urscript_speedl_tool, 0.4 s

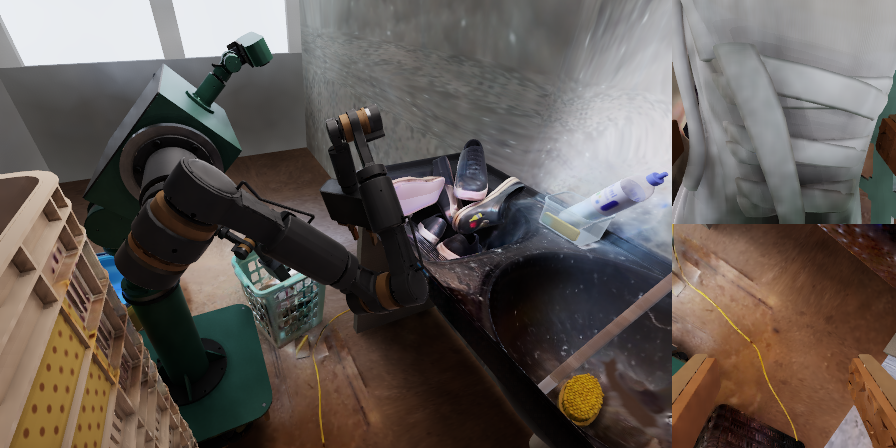R 69 467 626, 26 96 12, 81 -15 -57, 43. L -214 1019 1024, 41 91 4, 63 -25 -73, 65. Camera 499, 0 57 83, 100 0 0

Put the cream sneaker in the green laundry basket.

speedl(in_tool([0.000, 0.000, 0.000, 0.00, 0.00, 0.00]), a=5) # right
rq_move(102) # right
speedl(in_tool([0.000, 0.003, 0.004, -0.02, 0.01, -0.03]), a=5) # left
rq_move(171) # left
